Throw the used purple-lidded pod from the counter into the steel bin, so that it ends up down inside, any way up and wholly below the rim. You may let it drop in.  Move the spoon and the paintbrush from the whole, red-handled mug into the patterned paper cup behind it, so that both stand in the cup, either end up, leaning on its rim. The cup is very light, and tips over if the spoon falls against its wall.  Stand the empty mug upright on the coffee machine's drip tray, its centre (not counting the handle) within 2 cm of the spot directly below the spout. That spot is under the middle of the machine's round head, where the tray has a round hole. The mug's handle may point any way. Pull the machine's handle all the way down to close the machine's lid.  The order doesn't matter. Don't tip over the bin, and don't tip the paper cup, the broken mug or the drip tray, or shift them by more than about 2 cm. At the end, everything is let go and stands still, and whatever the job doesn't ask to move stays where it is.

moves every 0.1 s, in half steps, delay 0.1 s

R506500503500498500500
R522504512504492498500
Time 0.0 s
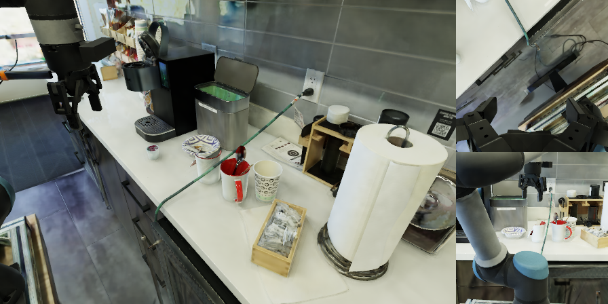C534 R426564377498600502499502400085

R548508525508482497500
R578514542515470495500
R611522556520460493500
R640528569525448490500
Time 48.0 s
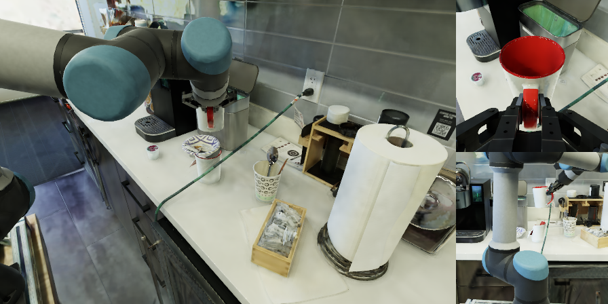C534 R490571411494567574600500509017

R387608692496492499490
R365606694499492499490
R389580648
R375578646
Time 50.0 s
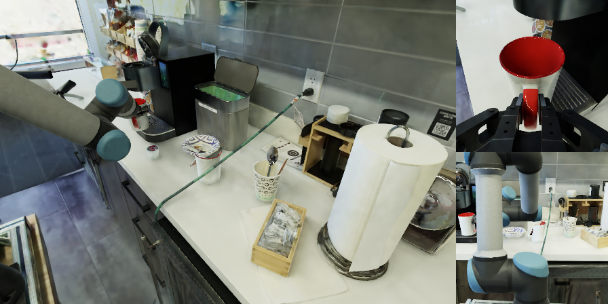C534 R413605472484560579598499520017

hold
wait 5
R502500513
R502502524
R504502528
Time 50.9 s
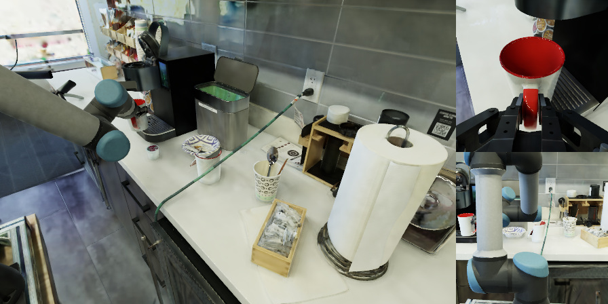C534 R413605472484560579598500520017

R504502537501500501490
R506502541
R505500539
R506500544
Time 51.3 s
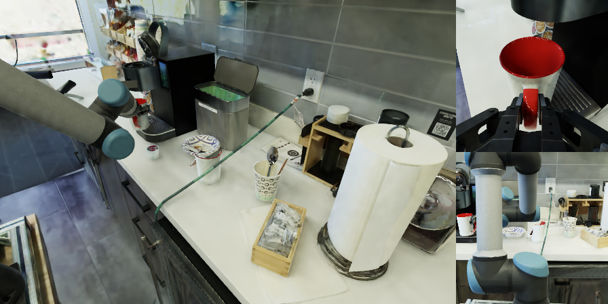C534 R413606477484560579598500520017

R506500544
R506500541
R506500544501500501490
R506500544
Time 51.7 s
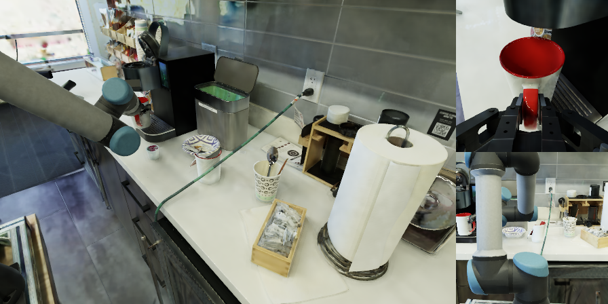C534 R413606481484560579598501520017

R506500541
R506500541
R506500538
R506500535501500501490
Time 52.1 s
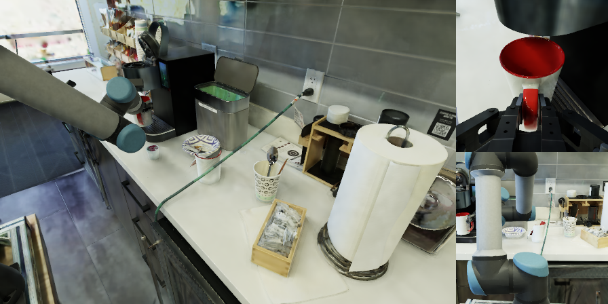C534 R414607486483559579598501520017

R506500532
R506500529
R504500528
R504500525
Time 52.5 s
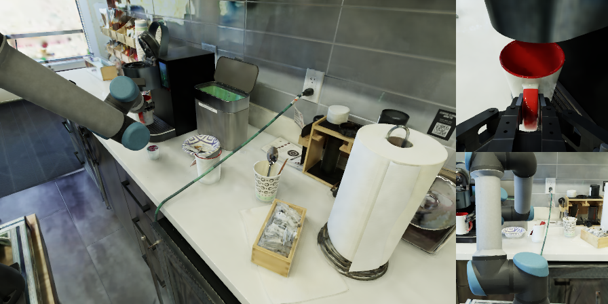C534 R414607490483559579598502520017

R504500522
R502500521
R504500520503500500490
R504500517
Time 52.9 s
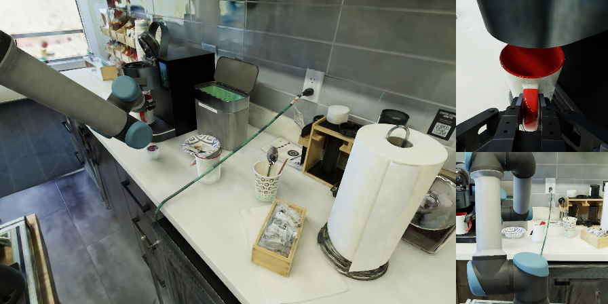C534 R414608492483559579598502520017

R503502514
R503502511
R502504510
R502504507
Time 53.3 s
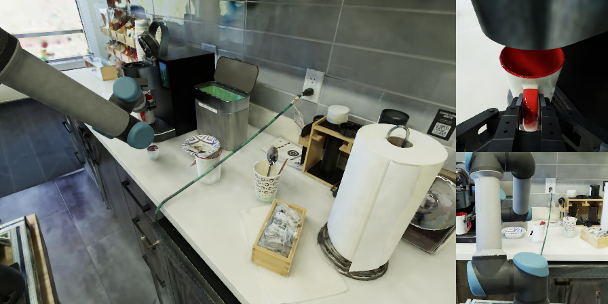C534 R415608493483558579598502520017

R502504507
R502504507
R502504507
R503504506
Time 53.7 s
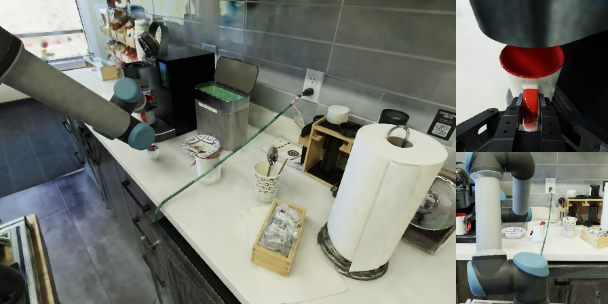C534 R415609494483558580598502520017

R503504506
R503504506
R502504504
R502504504
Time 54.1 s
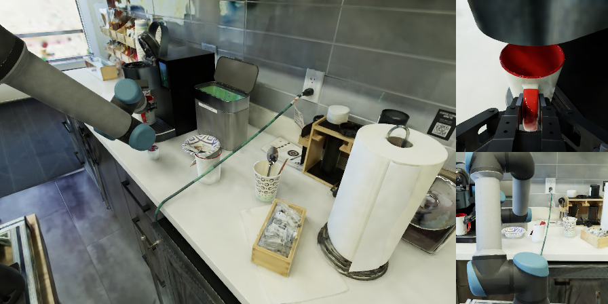C534 R415610494483558580598502520017

R502506504
R502506504
R502504504
R500504503
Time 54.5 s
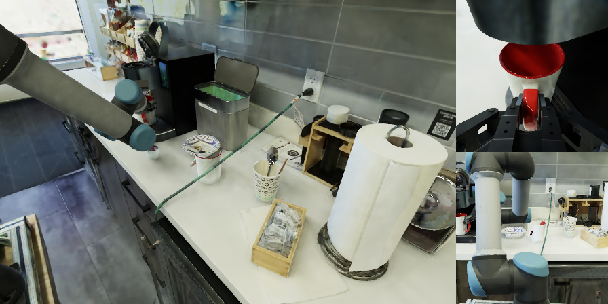C534 R415610495483558580598501520017

hold
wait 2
R501502501500500500540
R501502501500500500540
R504494490500500500540
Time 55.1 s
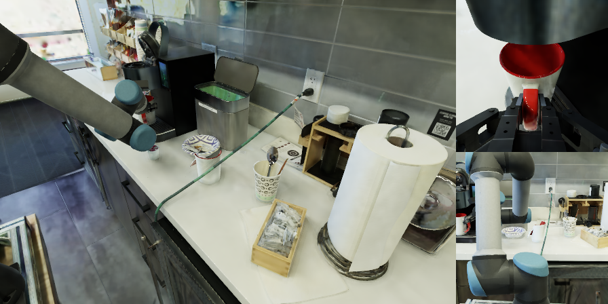C534 R415610495483558580598501520017

R505488480499500501540
R507480471499500501540
R508472464500500500540
R510468460500500500529
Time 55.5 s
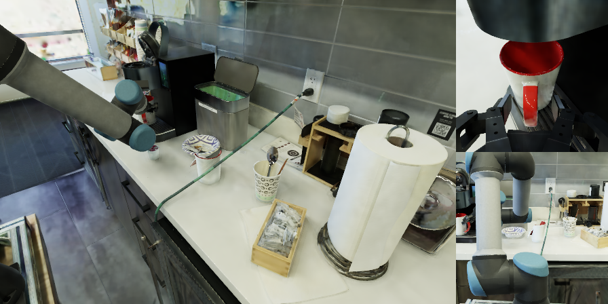C534 R415610493483558579598502520057

R509466457501500499523
R508470464501500499519
R506476473501500499508
R503482481
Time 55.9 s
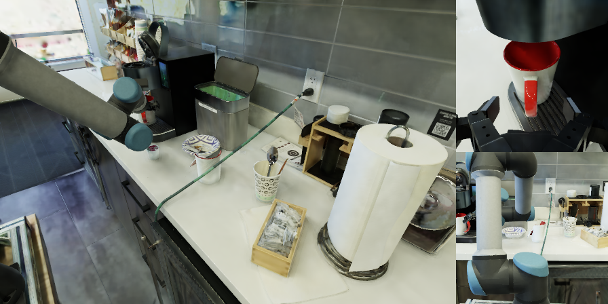C534 R416607489483558579598502520080

R502488489
R501490493
R501492496
R501492496
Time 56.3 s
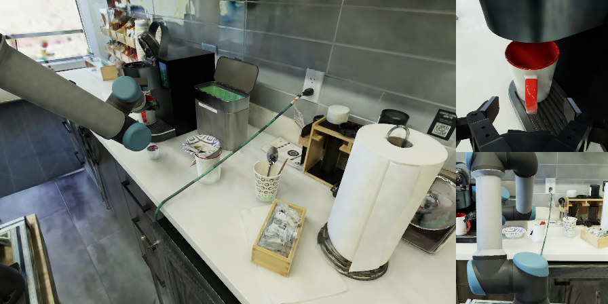C534 R416606488483558580598502520080

R501494499
hold
hold
hold
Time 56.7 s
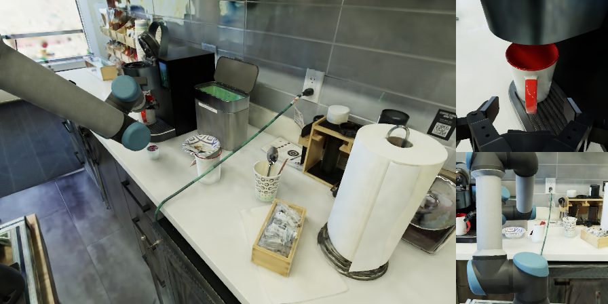C534 R417605487483558580598502520080

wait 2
R508508486496508502500
R529522442483524501500
R554542379468546503500
R574560313452568502500
R579574263443584502500
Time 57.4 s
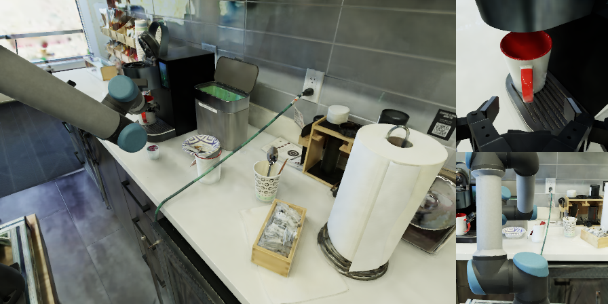C534 R421608479492564576600503508080

R561560301453568501500
R548558300457566499500
R533546337466552499500
R520534383476536500500
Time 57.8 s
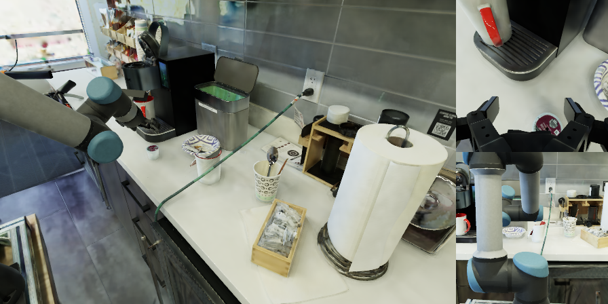C534 R428616454512578561597502478080

R512522424484524499500
R505512459492512500500
R503506479496506499500
R501504490
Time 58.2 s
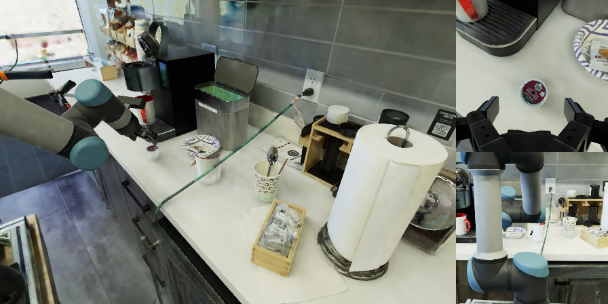C534 R430618445518582555595500469080

R500502494
hold
hold
hold
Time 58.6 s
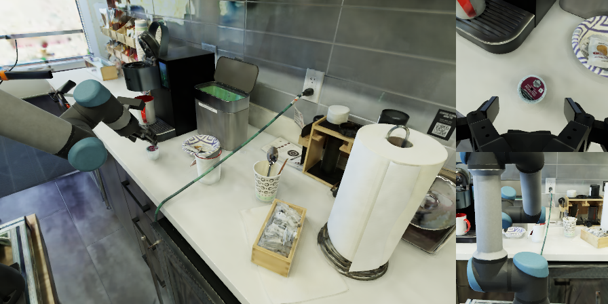C534 R430618444519582554595500468080

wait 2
R507524520
R519572550
R523598564
R518588557
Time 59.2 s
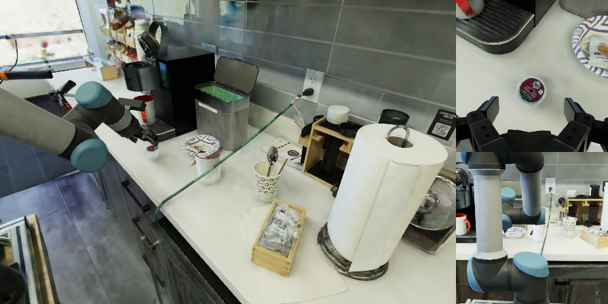C534 R431623447519582554595500468080

R513564542
R507538525
R503520514
R502512507
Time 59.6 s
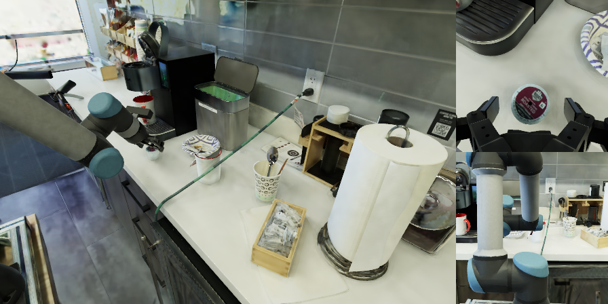C534 R432630452519582554595499468080

R502506504
R500504503
hold
hold
